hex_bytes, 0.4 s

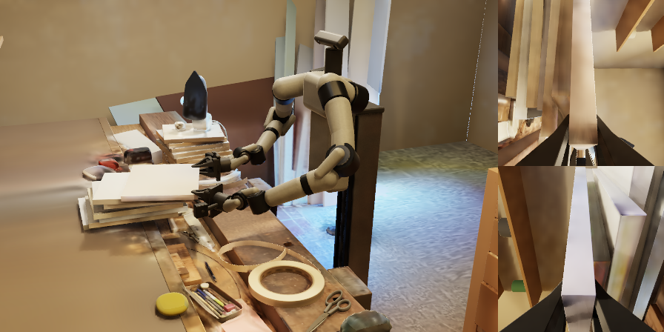R -201 714 1925, -93 0 -37, 0 100 0, 18. L -178 714 1680, -85 -1 53, 1 -100 0, 18. Camera 913, 0 34 94, 100 0 0

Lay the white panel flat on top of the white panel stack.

7FB84E8117CD80E807FFF80E79C8128228157DCFFF
